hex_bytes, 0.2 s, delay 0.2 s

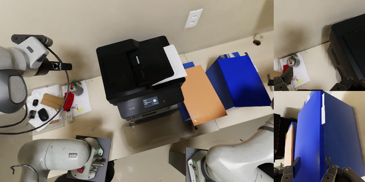R 759 817 345, -80 54 26, 57 82 6, 56. L -361 527 322, 8 88 48, 99 -3 -11, 88. Camera 1114, -5 93 35, 100 5 0

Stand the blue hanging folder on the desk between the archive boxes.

8497FE8A88158088005EC800800800800800800000
